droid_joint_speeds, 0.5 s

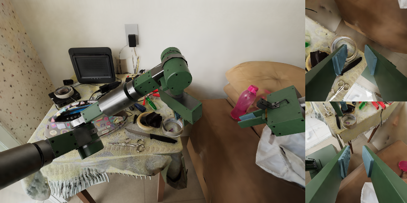R joints 150 -50 -96 -114 91 117 -3, 475 -306 145, 32 55 -77, 87 -50 0, 24. L joints -149 -115 151 -85 -40 110 -32, 525 -110 97, 18 -24 -95, -79 -61 0, 35. Torso joints 568. Base. Head 0 40. Camera 135 1 509, 77 0 -64, 1 -100 0

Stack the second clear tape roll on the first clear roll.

[0.00, 0.00, 0.00, 0.00, 0.00, 0.00, 0.00, 0.72, 0.10, 0.04, 0.07, -0.01, 0.06, -0.07, 0.01, 0.59, 0.000, 0.000, 0.000, 0.000, 0.00, 0.00]
